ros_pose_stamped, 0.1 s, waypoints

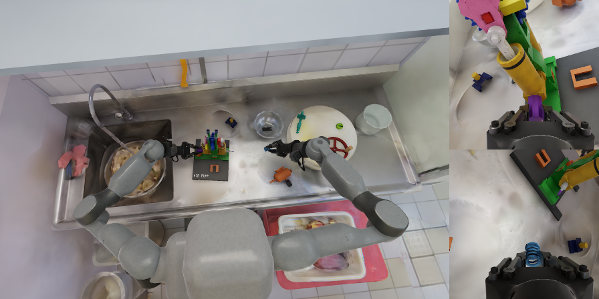R 472 -298 122, 34 51 -79, 66 47 59, 25. L 513 67 86, 17 -73 -66, -91 13 -38, 22. Camera 75 -44 1285, 34 -2 -94, -10 -100 -2
right_pose: {position: {x: 0.4724, y: -0.2980, z: 0.1222}, orientation: {x: 0.404, y: 0.856, z: 0.321, w: 0.045}}
right_gripper: {position: 0.0249}
left_pose: {position: {x: 0.5129, y: 0.0666, z: 0.0861}, orientation: {x: 0.540, y: -0.733, z: 0.380, w: 0.161}}
left_gripper: {position: 0.0219}

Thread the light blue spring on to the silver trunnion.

right_pose: {position: {x: 0.4729, y: -0.2728, z: 0.1069}, orientation: {x: 0.433, y: 0.827, z: 0.358, w: 0.005}}
right_gripper: {position: 0.0000}
left_pose: {position: {x: 0.5126, y: 0.0667, z: 0.0860}, orientation: {x: 0.540, y: -0.731, z: 0.383, w: 0.163}}
left_gripper: {position: 0.0000}
